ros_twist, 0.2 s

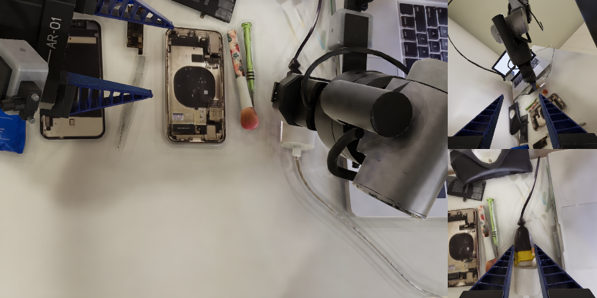R 361 -88 25, 48 -2 -88, -12 -99 -4, 37. L 336 123 192, -13 -98 -13, -68 18 -71, 68. Camera 129 213 708, 23 -27 -94, -7 -96 26

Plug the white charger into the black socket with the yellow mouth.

right_twist: {linear: {x: -0.003, y: -0.002, z: -0.017}, angular: {x: 0.00, y: 0.00, z: 0.00}}
right_gripper: {position: 0.000}
left_twist: {linear: {x: 0.003, y: 0.001, z: 0.003}, angular: {x: -0.02, y: -0.01, z: 0.01}}
left_gripper: {position: 0.069}
